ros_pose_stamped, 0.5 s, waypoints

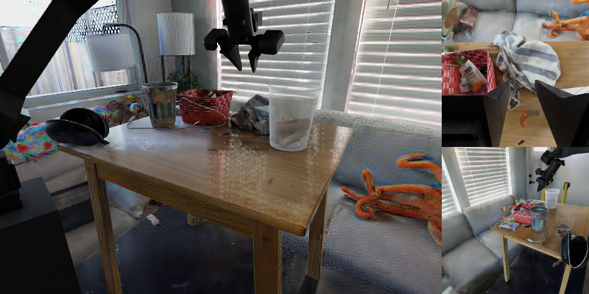R 546 0 169, 47 21 -86, 32 -95 -5, 35. Camera 39 -481 229, 61 70 -37, 75 -66 -1
pose: {position: {x: 0.5458, y: 0.0004, z: 0.1694}, orientation: {x: -0.953, y: -0.150, z: -0.255, w: 0.067}}
gripper: {position: 0.0347}

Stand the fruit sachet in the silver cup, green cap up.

pose: {position: {x: 0.5335, y: 0.1357, z: 0.1429}, orientation: {x: -0.874, y: -0.395, z: -0.242, w: 0.150}}
gripper: {position: 0.0361}
